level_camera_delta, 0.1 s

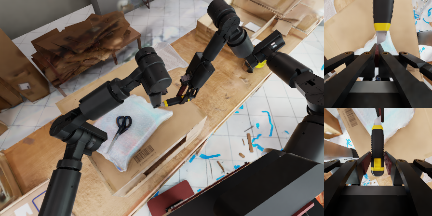R 87 655 439, -31 94 -10, -30 0 96, 34. L -28 675 412, 4 98 19, 32 17 -93, 0. Camera 1110, 0 86 51, 100 0 0

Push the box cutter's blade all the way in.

R500500500500500500495 L506500502500501499500
